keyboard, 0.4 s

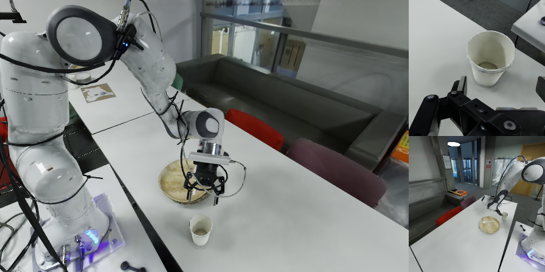R 6 628 405, -12 66 -74, -99 -1 15, 87. Camera 747, 1 62 78, 100 -2 0

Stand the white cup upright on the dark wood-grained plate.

> d1
